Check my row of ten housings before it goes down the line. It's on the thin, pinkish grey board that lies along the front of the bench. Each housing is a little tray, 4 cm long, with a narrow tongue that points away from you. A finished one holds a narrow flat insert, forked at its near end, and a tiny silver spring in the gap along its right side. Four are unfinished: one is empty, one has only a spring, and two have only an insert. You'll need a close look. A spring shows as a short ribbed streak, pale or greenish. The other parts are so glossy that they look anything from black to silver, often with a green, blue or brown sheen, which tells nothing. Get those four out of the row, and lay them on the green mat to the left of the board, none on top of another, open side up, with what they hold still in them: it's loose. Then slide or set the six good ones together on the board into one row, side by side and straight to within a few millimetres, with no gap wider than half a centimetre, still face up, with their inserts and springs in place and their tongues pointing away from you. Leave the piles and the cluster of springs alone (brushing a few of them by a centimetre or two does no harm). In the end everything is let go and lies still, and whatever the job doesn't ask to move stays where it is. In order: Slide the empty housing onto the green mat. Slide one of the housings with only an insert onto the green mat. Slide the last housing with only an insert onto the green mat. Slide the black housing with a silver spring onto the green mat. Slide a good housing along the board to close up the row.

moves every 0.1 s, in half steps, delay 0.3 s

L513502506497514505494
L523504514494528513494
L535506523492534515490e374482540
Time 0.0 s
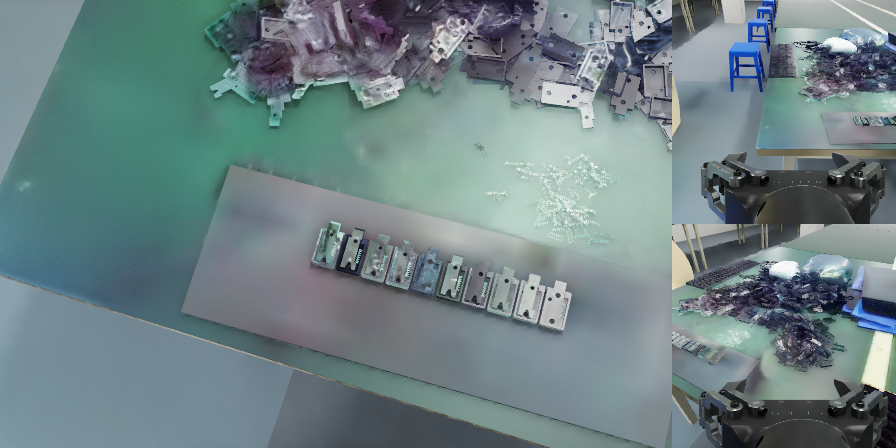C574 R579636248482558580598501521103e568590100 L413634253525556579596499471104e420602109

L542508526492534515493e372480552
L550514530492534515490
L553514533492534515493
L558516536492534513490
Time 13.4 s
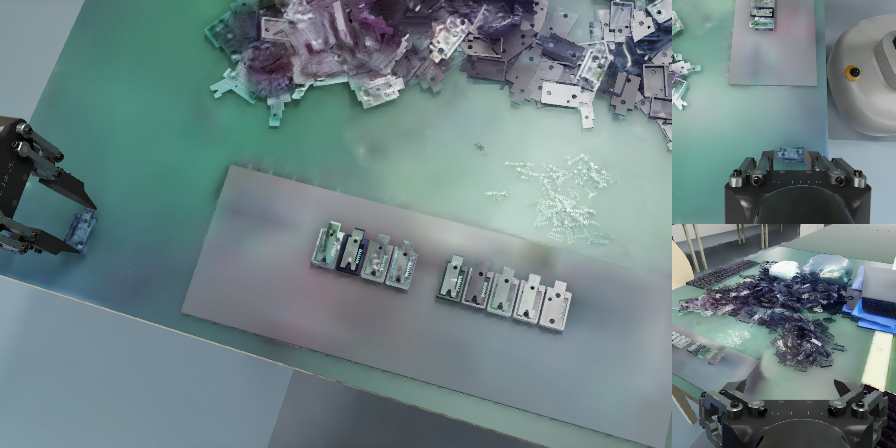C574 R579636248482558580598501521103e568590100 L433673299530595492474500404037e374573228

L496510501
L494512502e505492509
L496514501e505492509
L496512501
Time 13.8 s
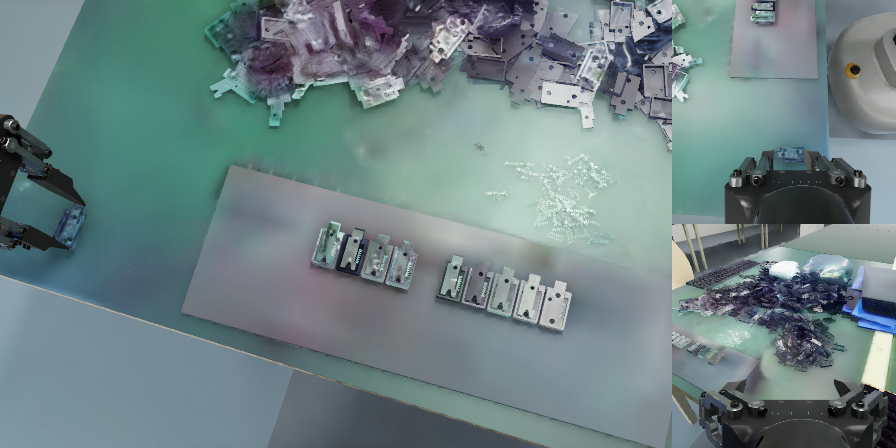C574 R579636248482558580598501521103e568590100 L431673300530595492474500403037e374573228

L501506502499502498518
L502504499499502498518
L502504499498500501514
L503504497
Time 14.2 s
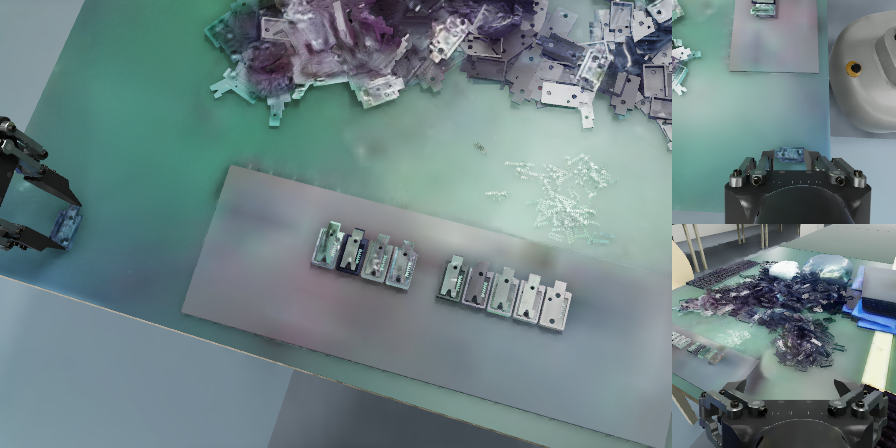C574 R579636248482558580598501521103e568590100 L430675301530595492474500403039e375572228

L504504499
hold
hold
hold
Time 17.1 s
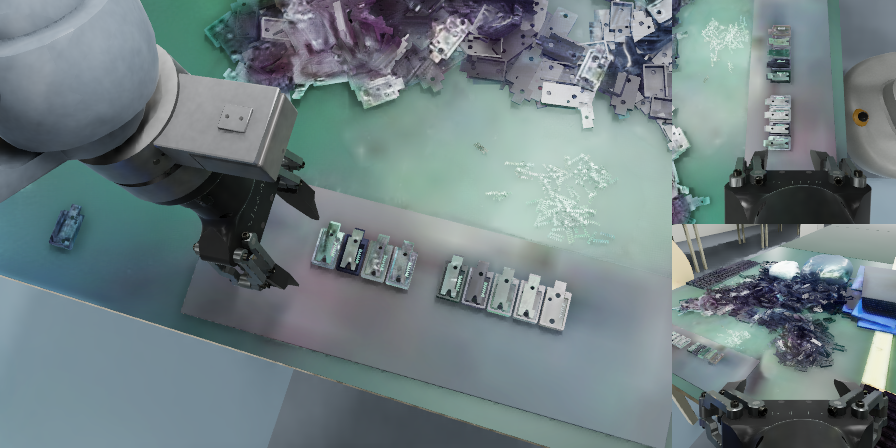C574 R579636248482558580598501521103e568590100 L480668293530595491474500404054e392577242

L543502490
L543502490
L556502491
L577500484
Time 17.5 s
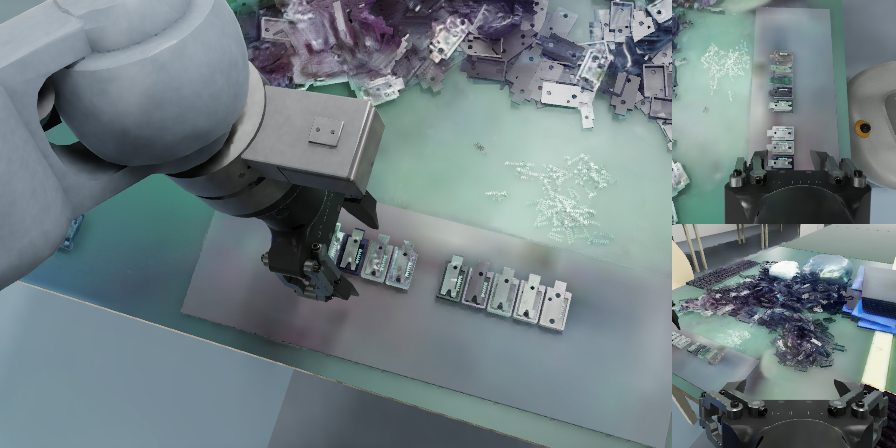C574 R579636248482558580598501521103e568590100 L492668291530595491473500404054e398579245

L546502492
L536504495
L538506494
L547504489
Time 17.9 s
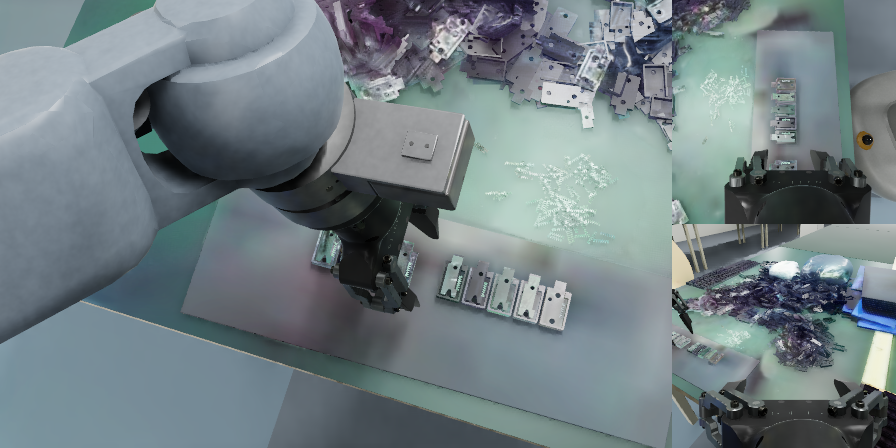C574 R579636248482558580598501521103e568590100 L504668288530595491473500404054e405581248

L536504493
L527504498
L520504498
L514508498
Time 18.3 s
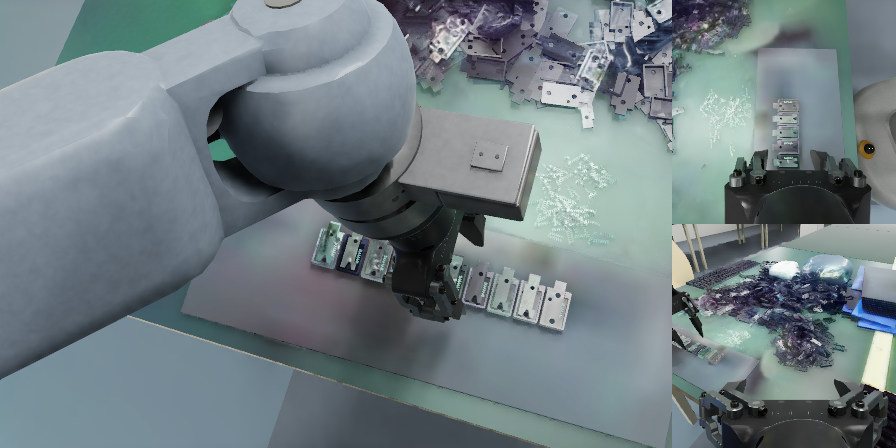C574 R579636248482558580598501521103e568590100 L512668287530595491473500404054e411582250

L510510497
L510512497
L510510497
L508510498
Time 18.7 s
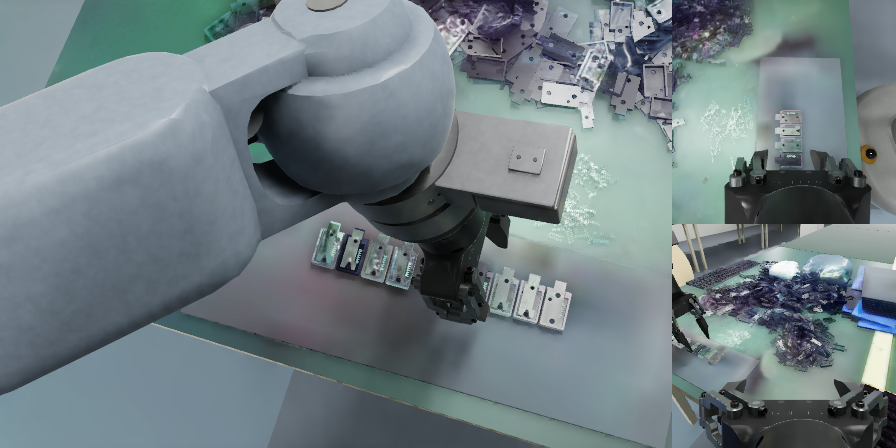C574 R579636248482558580598501521103e568590100 L516669287530595491474500404054e415583250

L508510499
L504510501
L500506500
L498504501e497492503
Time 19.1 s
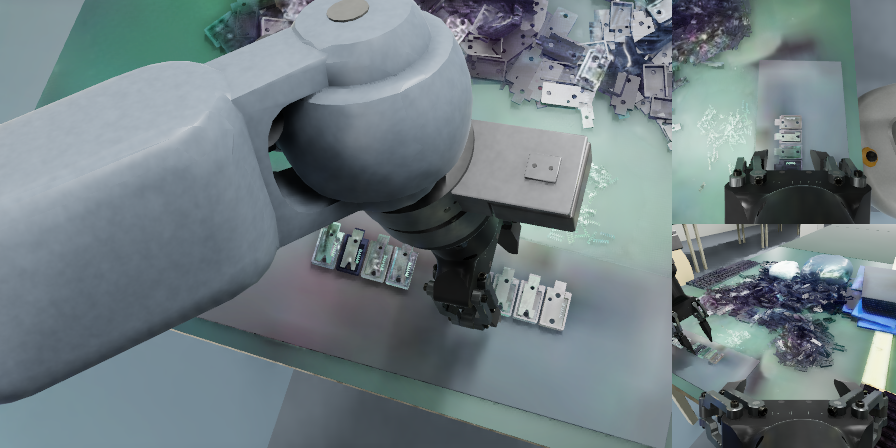C574 R579636248482558580598501521103e568590100 L518670286531595491474499404054e416584250

Le497492503
L497500503
L499498504
hold
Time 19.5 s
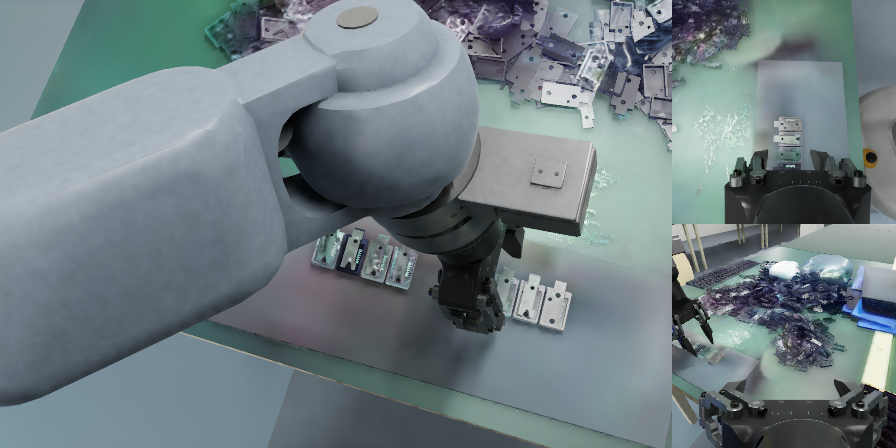C574 R579636248482558580598501521103e568590100 L518672285530595491474499404054e417584251

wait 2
L500506500
L498512501
L498516501
L499520496
L499518496
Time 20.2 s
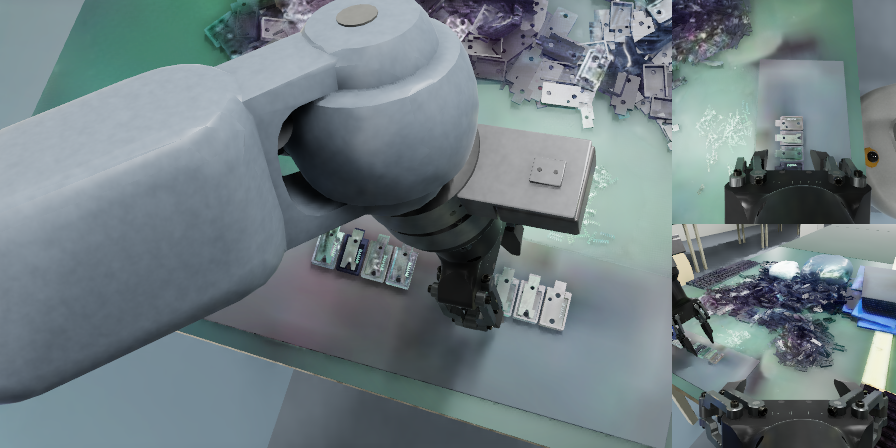C574 R579636248482558580598501521103e568590100 L518672286530595491474500404054e417583251

L497514499
L498508501500500500489
L499504498502500499489
L499504496500500500481e499488504
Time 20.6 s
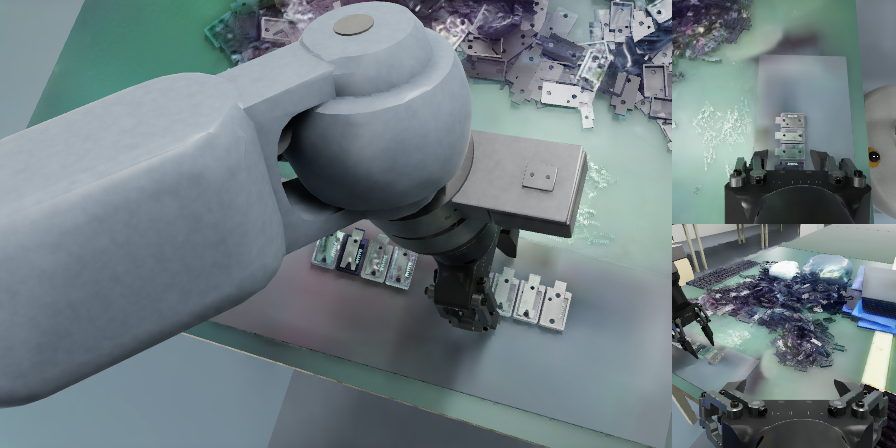C574 R579636248482558580598501521103e568590100 L518674286530595491474499403054e417584250

L497506497501500502486e500486506
L496506499501502502491
L500504500
L500498500
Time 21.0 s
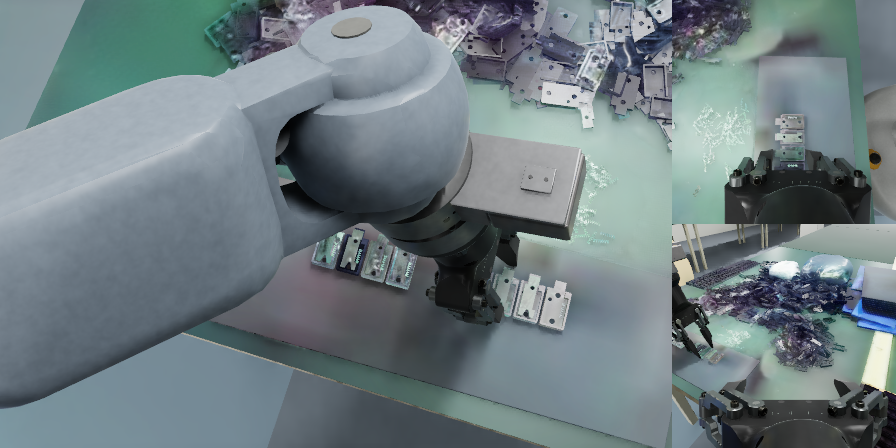C574 R579636248482558580598501521103e568590100 L518674286531595491474500404039e417584251

L502492499
L502486499501498502506
L502480499
L504484499e497478509
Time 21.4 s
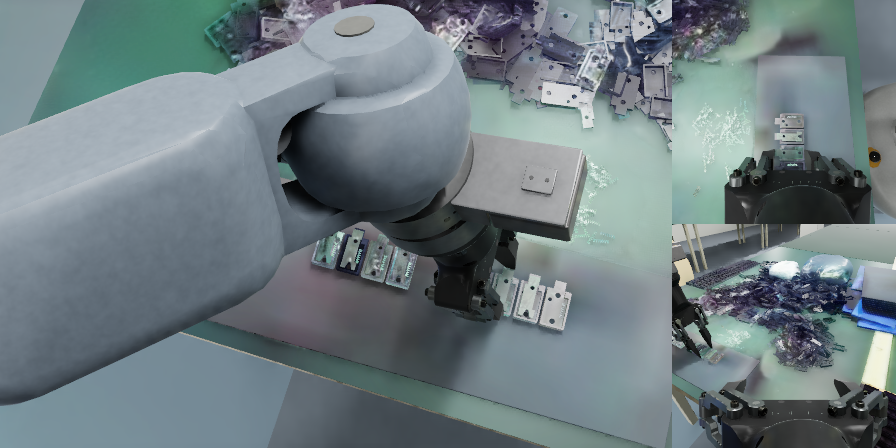C574 R579636248482558580598501521103e568590100 L518674286531595491473500404037e417583251

L504492499e498482507
hold
L501496497
L501496497
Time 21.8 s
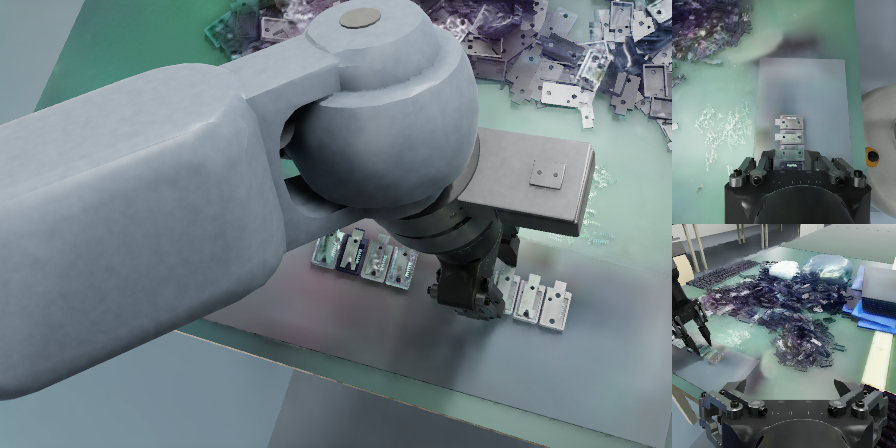C574 R579636248482558580598501521103e568590100 L518672286530595492474500403037e417581252

hold
hold
hold
hold
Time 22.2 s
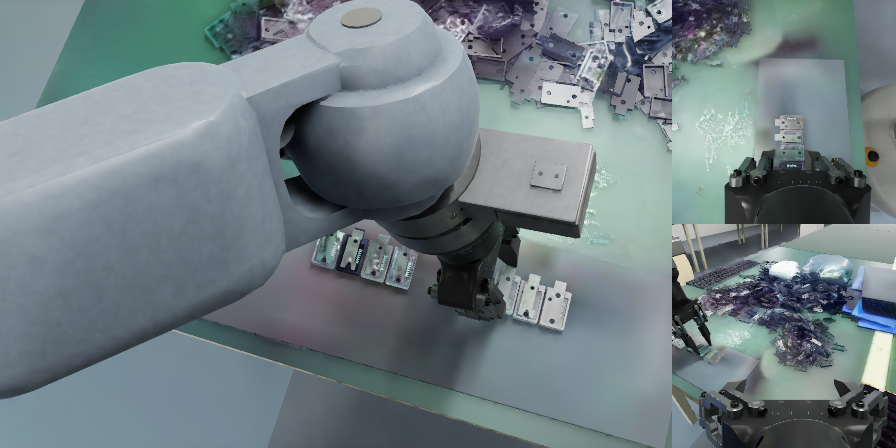C574 R579636248482558580598501521103e568590100 L518672286530595492474500403037e417580252

L498500492
L496500482
L490500461
L486502444
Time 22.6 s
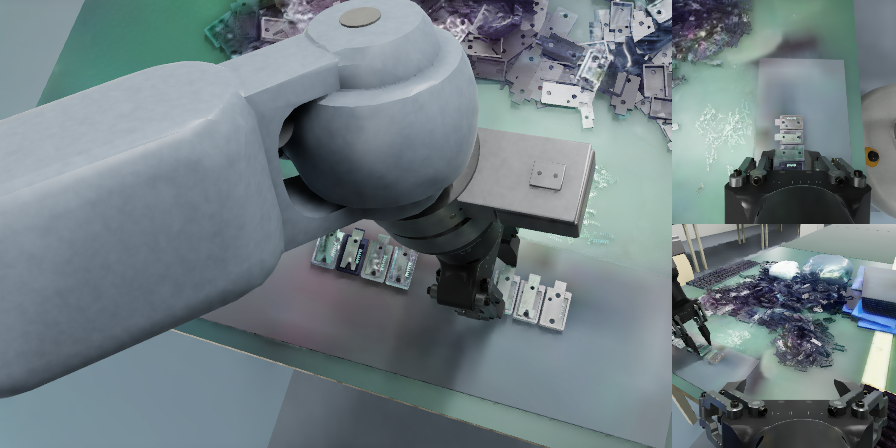C574 R579636248482558580598501521103e568590100 L518672286530595492474500403037e416580252

L463502449
L441500466
L449498485
L451498499
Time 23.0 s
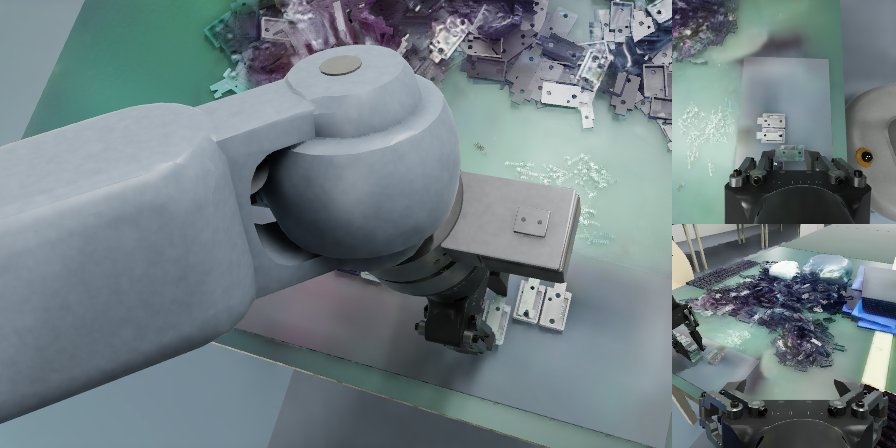C574 R579636248482558580598501521103e568590100 L515672279530595492474500403037e411580250

L443498512
L428502523
L431500522
L431500520
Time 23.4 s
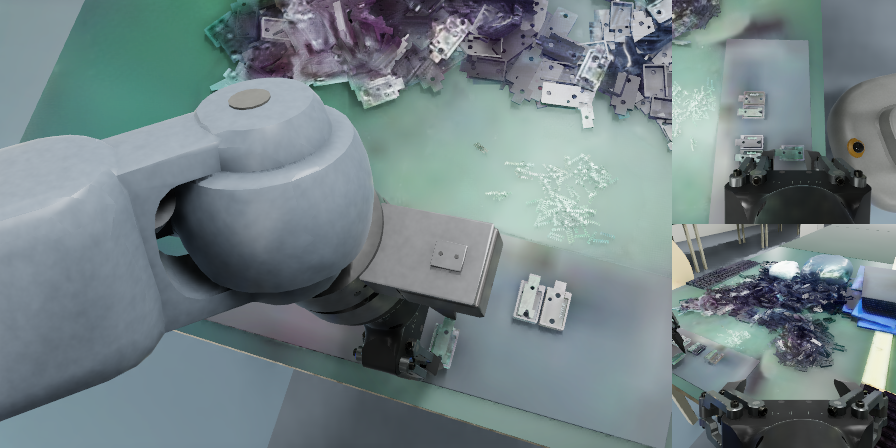C574 R579636248482558580598501521103e568590100 L504672276530595492474500404037e401578247

L431500522
L430502523
L428502525
L428502525
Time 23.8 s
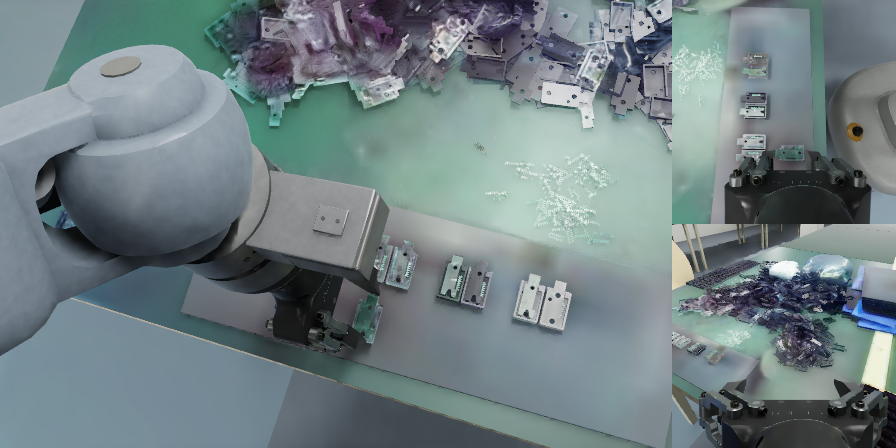C574 R579636248482558580598501521103e568590100 L490672281531595492474500404037e392574243

L430500525
L428500523
L428502525
L428502525
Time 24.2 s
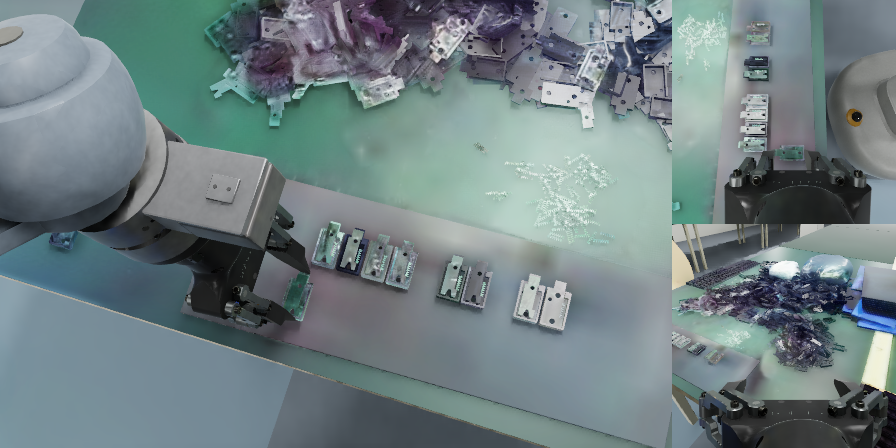C574 R579636248482558580598501521103e568590100 L476672285531595492473500404037e386571239

L428502523
L428500525
L428502525e481504481
L428502525e483508480
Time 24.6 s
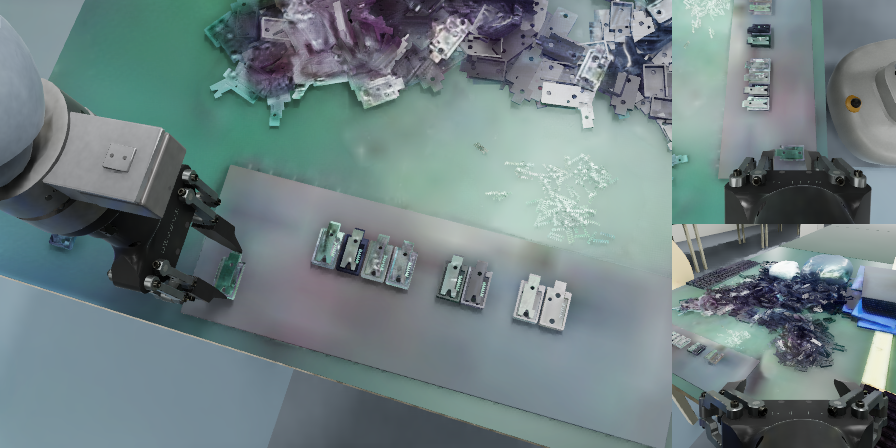C574 R579636248482558580598501521103e568590100 L462672290531595492473500404037e380569236

L435502521
L456502512
L464504512
L468504512
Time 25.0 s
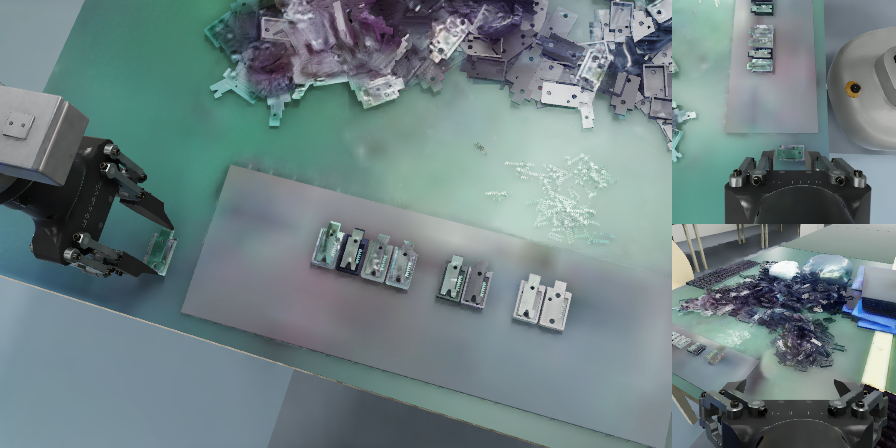C574 R579636248482558580598501521103e568590100 L449672295530595492473500404037e377569232

L466504513
L471504509
L477504505
L480504504
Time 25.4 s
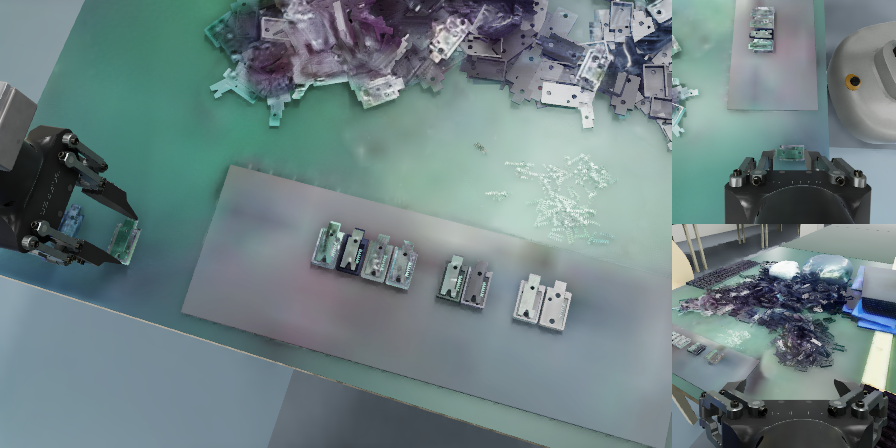C574 R579636248482558580598501521103e568590100 L442672297530595492473500404037e376568231

L489502504
L492506501
L492510501
L492514501
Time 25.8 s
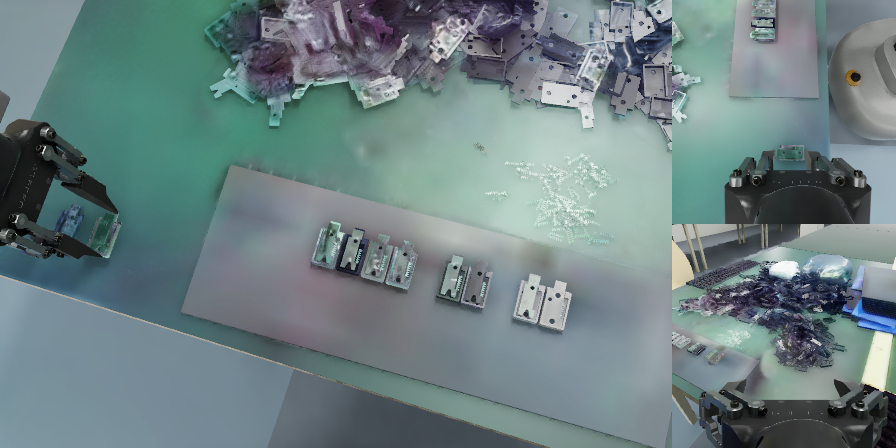C574 R579636248482558580598501521103e568590100 L438673298530595492474500403037e375568231

L494514502
L498512501
L500508500500502500518
L499504498500502500518
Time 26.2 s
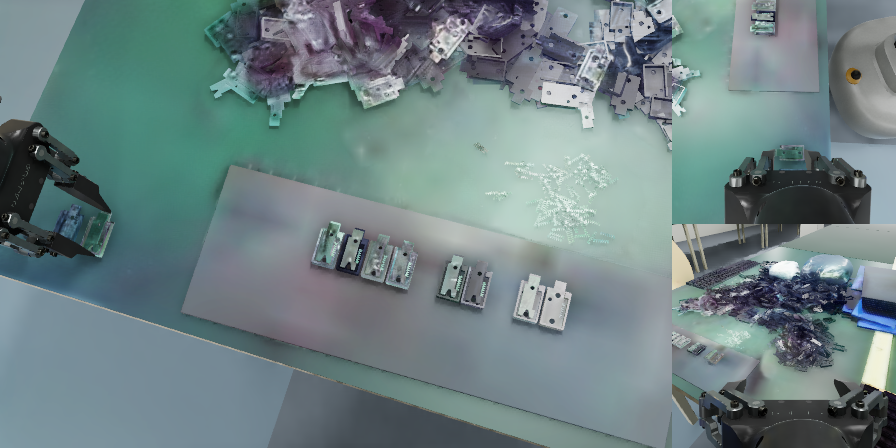C574 R579636248482558580598501521103e568590100 L436674299530595492474500403037e375569231

L501504497500500500514
L501504497
L501504497
hold
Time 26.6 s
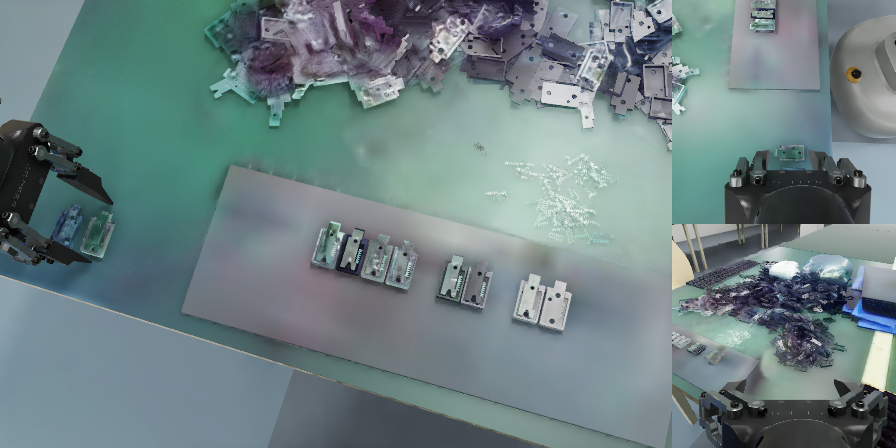C574 R579636248482558580598501521103e568590100 L436675299530595492474500404052e376569231

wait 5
L500488500
L500478500
L522470497
L545466496
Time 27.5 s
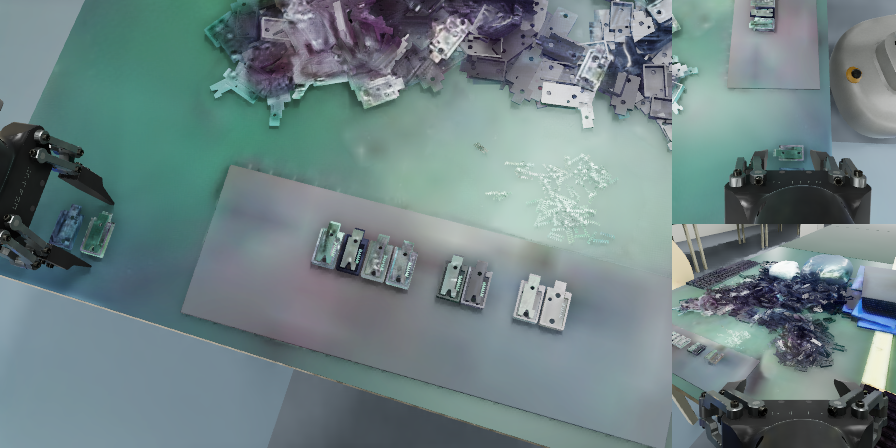C574 R579636248482558580598501521103e568590100 L436675299530595492474500404054e375569231

L570476490
L578486488
L576494488
L574494489
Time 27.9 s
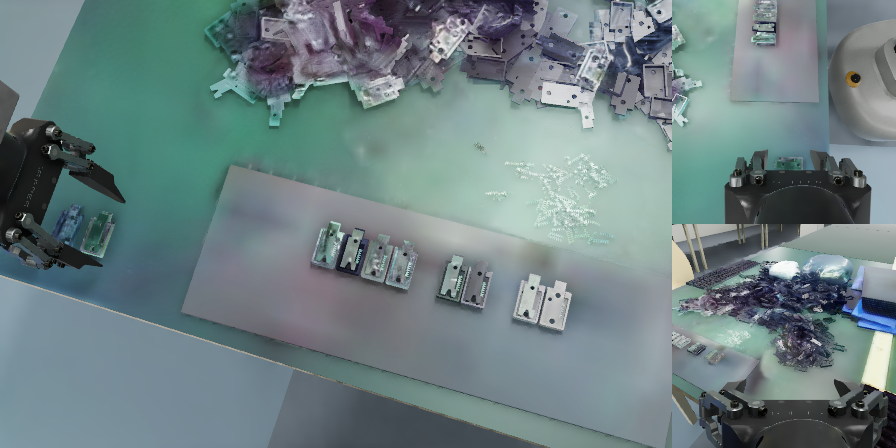C574 R579636248482558580598501521103e568590100 L441671298530595492474500403054e376568231

L576494488
L577496486
L548498491e518518509
L546498492e520520508
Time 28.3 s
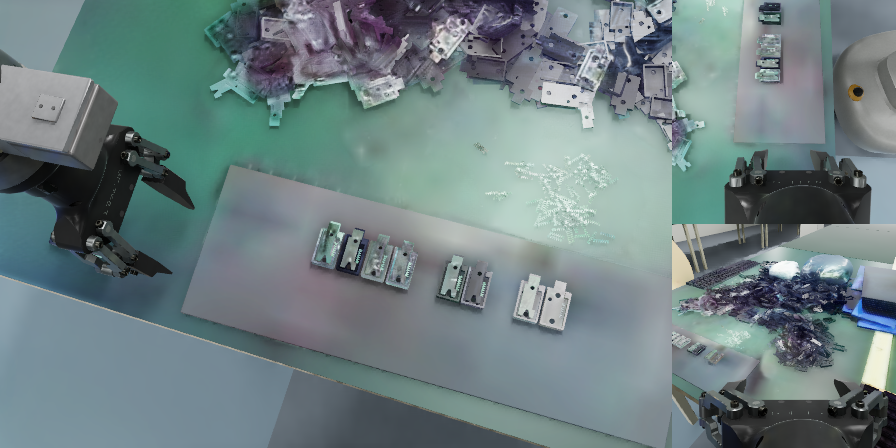C574 R579636248482558580598501521103e568590100 L456670296530595492474500403054e380570235

L556498491
L577496486
L548496491
L546498492
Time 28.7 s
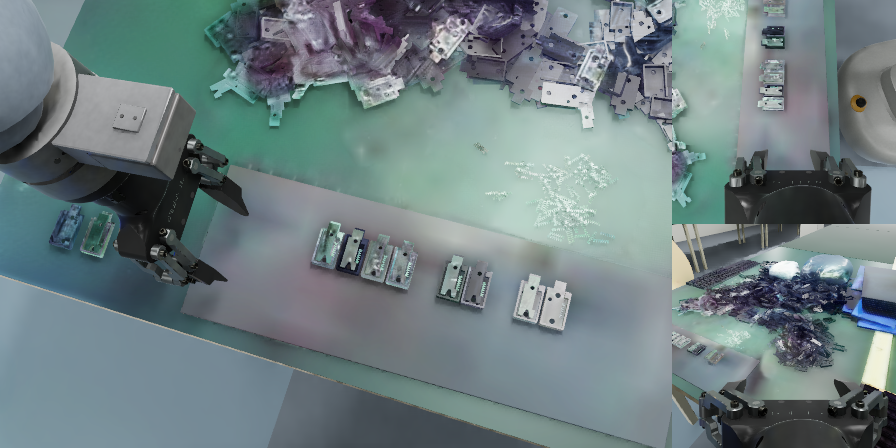C574 R579636248482558580598501521103e568590100 L467670294530595492474500403054e384572238

L558498492
L578496488
L546496492
L544498492
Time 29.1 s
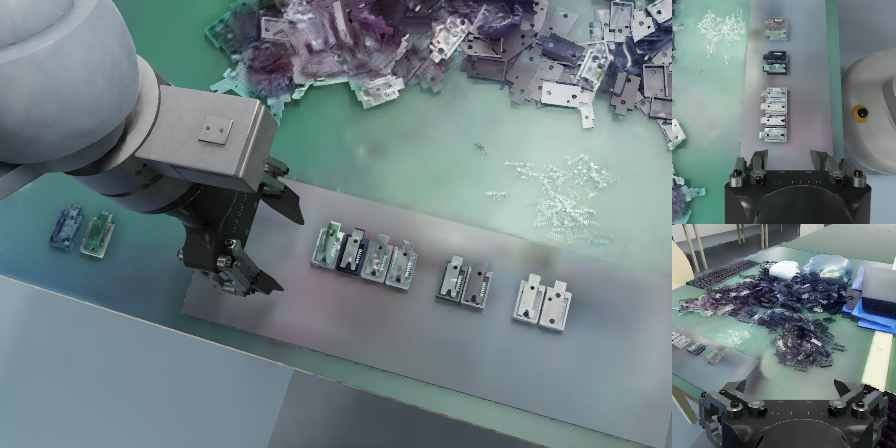C574 R579636248482558580598501521103e568590100 L478669292530595492474500403054e389574241

L558498492
L578496488
L546498494
L542500495e530516507
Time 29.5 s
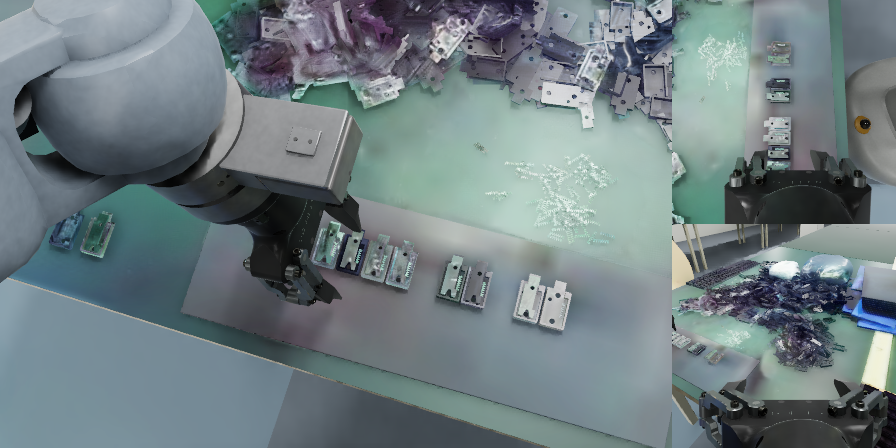C574 R579636248482558580598501521103e568590100 L490669290530595492474500403054e396576245

L556500492
L577496484
L544498494
L535500499
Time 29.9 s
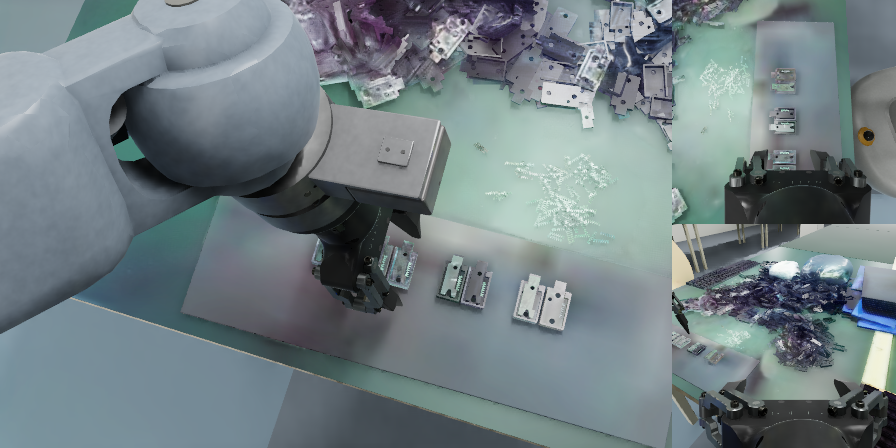C574 R579636248482558580598501521103e568590100 L501669288530595492474500403054e403579248

L539502498
L548500491
L534500495
L525500498
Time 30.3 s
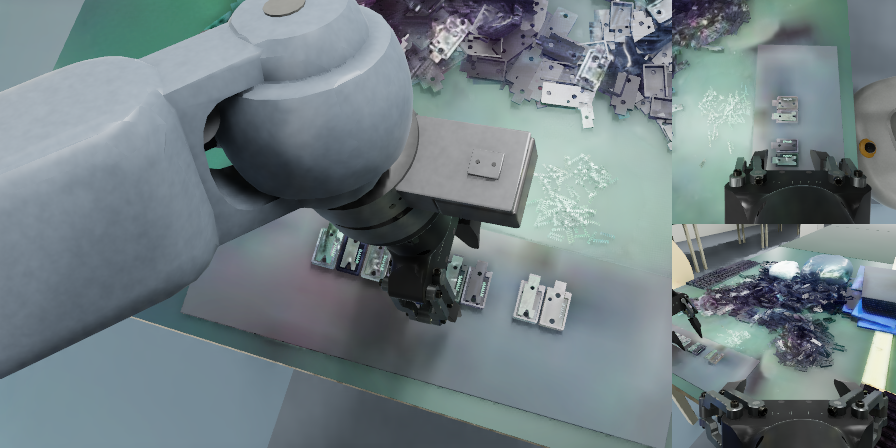C574 R579636248482558580598501521103e568590100 L512669286530595492474500404054e411581250

L523500499
L516504499
L511506501e511492507
L509508501e511490507
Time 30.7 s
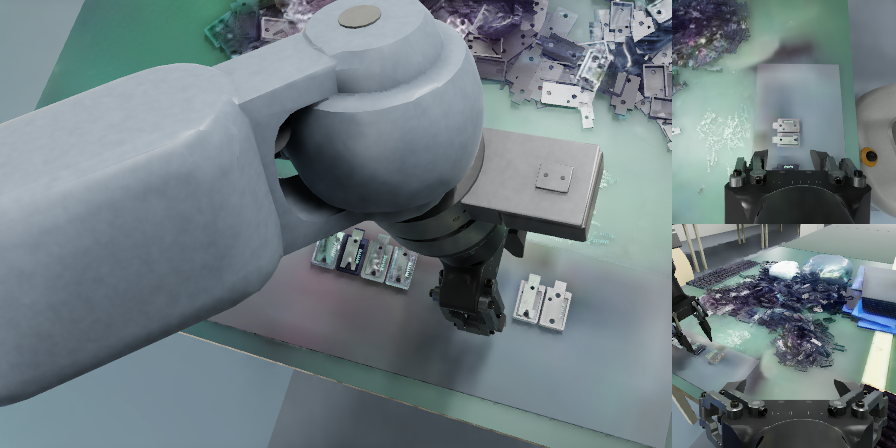C574 R579636248482558580598501521103e568590100 L519669285530595492473500404054e416582251

L507508502
L509506501
L508506499
L506506498
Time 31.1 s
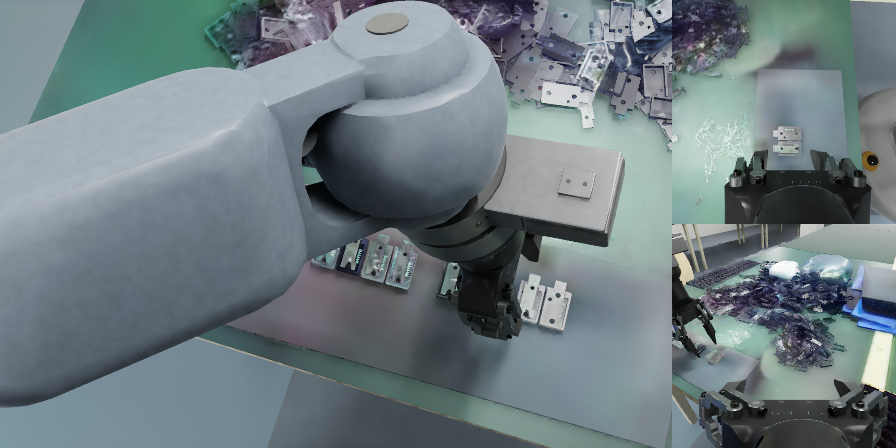C574 R579636248482558580598501521103e568590100 L522670285530595492474500404054e419582252

L502504499
Le501490504
hold
hold
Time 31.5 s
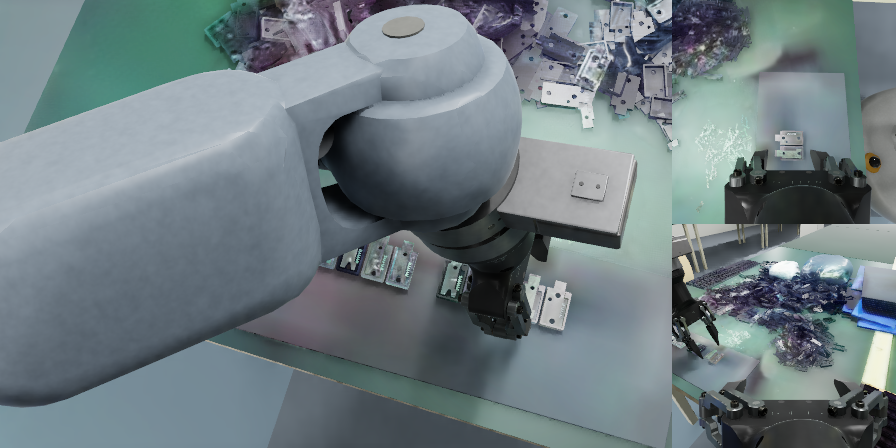C574 R579636248482558580598501521103e568590100 L523671285530595492474500404054e420582252

hold
hold
hold
hold
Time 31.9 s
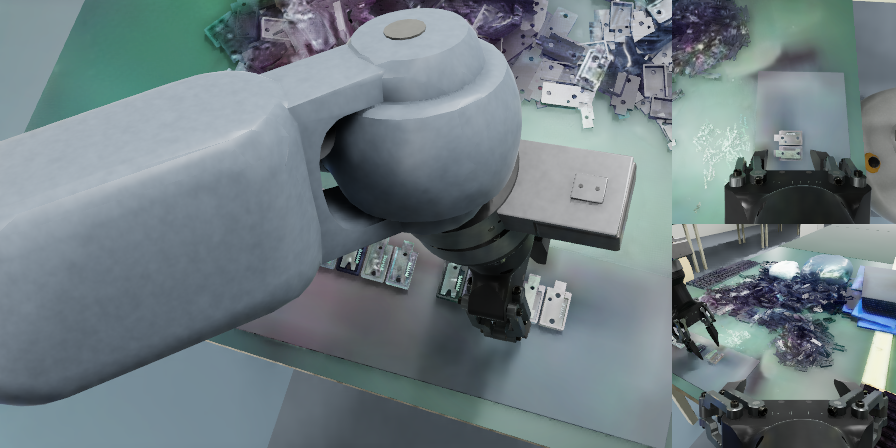C574 R579636248482558580598501521103e568590100 L523672284530595492474500404054e420581253

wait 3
L499506498
L499512498
L500516500
L497520499
L496516499
L494514500e501492504
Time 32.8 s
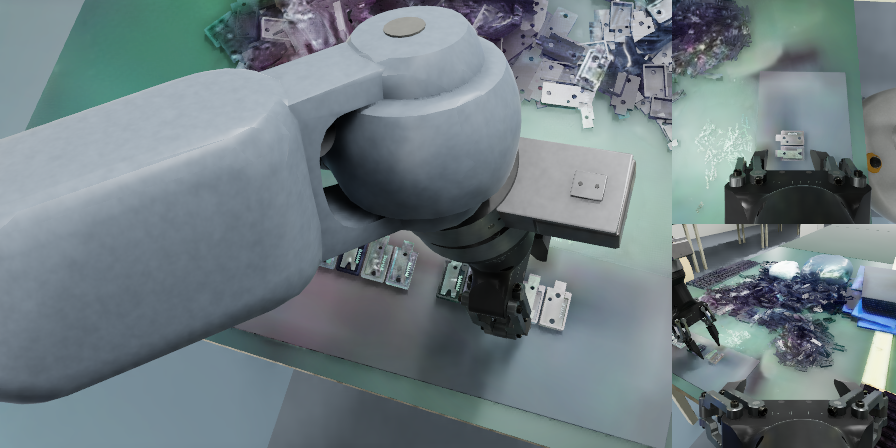C574 R579636248482558580598501521103e568590100 L523672285530595492474500404054e421581253

L496508501500500500489e502488506
L495506504501500502489
L495504504501500502481
L496504501500500500486
